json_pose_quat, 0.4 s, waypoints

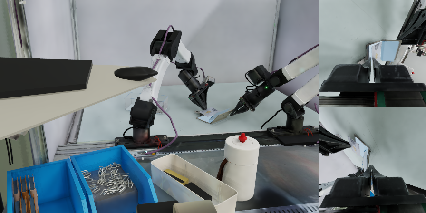R 156 -111 44, 45 53 -72, -47 -54 -69, 0. L 263 -15 38, -38 -60 -71, -65 -37 66, 3. Camera -1033 393 534, 93 -14 -35, -15 -99 0
{"right": {"position": [0.156, -0.111, 0.044], "rotation": [0.352, -0.869, 0.324, -0.127], "gripper": 0.000}, "left": {"position": [0.263, -0.015, 0.038], "rotation": [0.382, 0.826, -0.414, -0.037], "gripper": 0.003}}

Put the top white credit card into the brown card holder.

{"right": {"rotation": [0.353, -0.869, 0.324, -0.127]}, "left": {"position": [0.255, -0.011, 0.022], "rotation": [0.377, 0.830, -0.407, -0.057], "gripper": 0.000}}
